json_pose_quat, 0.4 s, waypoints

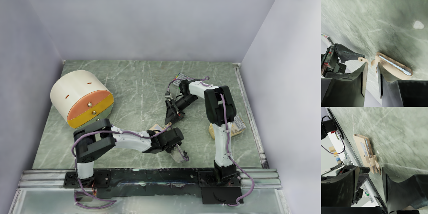R 283 -74 37, -36 74 -57, 24 -51 -82, 46. L 209 -74 35, 44 -44 -79, -55 57 -62, 20. Camera -180 10 948, 52 -4 -85, -1 -100 4
{"right": {"position": [0.283, -0.074, 0.037], "rotation": [0.452, -0.863, -0.198, 0.107], "gripper": 0.046}, "left": {"position": [0.209, -0.074, 0.035], "rotation": [0.128, -0.355, 0.876, -0.300], "gripper": 0.020}}

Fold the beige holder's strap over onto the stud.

{"right": {"position": [0.271, -0.061, 0.060], "rotation": [0.391, -0.891, -0.207, 0.098]}, "left": {"position": [0.205, -0.068, 0.024], "rotation": [0.122, -0.355, 0.881, -0.287]}}
